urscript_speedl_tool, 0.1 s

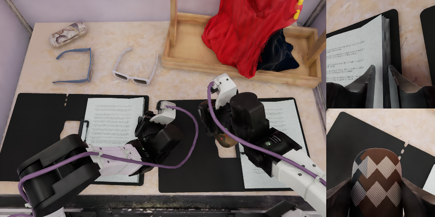R 126 694 300, -39 58 72, 88 0 47, 61. L -88 799 327, -17 37 91, 86 51 -4, 18. Camera 841, -3 91 42, 100 3 0

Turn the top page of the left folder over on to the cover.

speedl(in_tool([0.000, 0.000, 0.000, 0.00, 0.00, 0.00]), a=5) # right
rq_move(196) # right
speedl(in_tool([-0.006, -0.021, 0.017, 0.06, -0.05, -0.03]), a=5) # left
rq_move(203) # left
